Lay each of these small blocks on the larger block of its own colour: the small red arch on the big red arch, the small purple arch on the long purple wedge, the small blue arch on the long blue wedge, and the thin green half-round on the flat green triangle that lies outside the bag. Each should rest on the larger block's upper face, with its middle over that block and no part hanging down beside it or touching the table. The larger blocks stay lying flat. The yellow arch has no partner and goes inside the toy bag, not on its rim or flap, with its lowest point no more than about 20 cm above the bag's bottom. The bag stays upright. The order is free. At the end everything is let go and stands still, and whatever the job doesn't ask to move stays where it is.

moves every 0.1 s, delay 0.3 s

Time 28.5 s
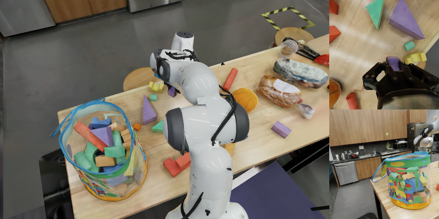C558 R507739430488599487417497556031e526632326

R456472439499455496490
R464484440499458496490
R471493442499462495490
R482511451499468495490
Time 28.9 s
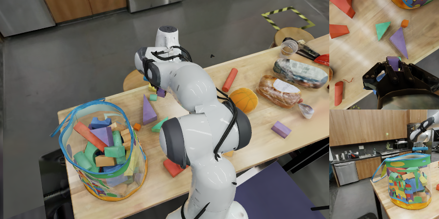C558 R491728417494599485402497518031e524626317

R490525459499473496490
R499533473500482496490
R505536484501489497490
R507531491501494497490
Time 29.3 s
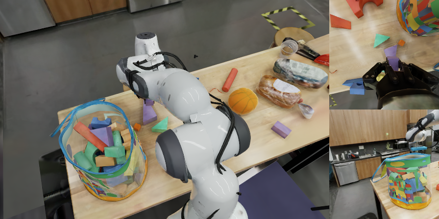C558 R480729404500598482401497484031e522624311

R506526495502497497490
R505518498502498497490
R505513498502498497490
R505507498502498497490
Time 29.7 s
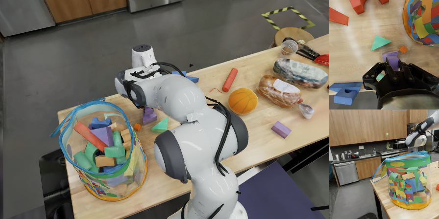C558 R480738400502598482403497476031e521624311

R505503498502498497490
R505501498502499497490
R505500498502499497490
R505500498501499497490
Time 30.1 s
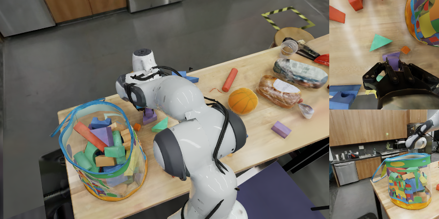C558 R480743400502598482403497476031e520625313

R504500497
R502499497
R501499498
R500498498
